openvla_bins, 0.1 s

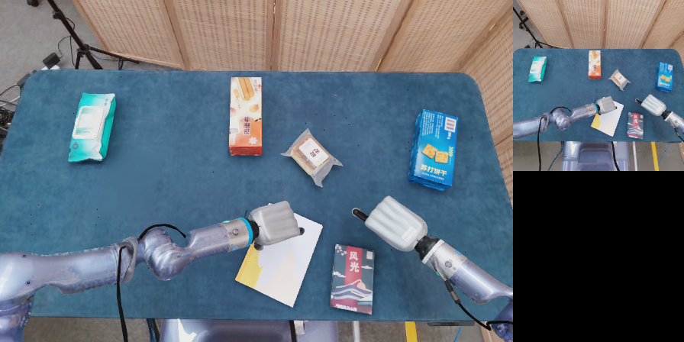R 275 118 782, -20 26 95, -84 -55 -3, 59, tips -30 83 127, -46 133 146, -40 75 88, -58 70 83, -71 71 70. L 46 165 784, 6 59 80, 93 -32 17, 67, tips 5 83 131, 19 142 147, 25 77 92, 37 78 76, 51 81 62. Camera 843, 0 -37 -93

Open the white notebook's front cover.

118 132 129 128 129 130 162 128 128 128 128 128 128 128 128 128 128 128 128 128 128 128 122 126 130 125 126 124 151 128 128 128 128 128 128 128 128 128 128 128 128 128 128 128
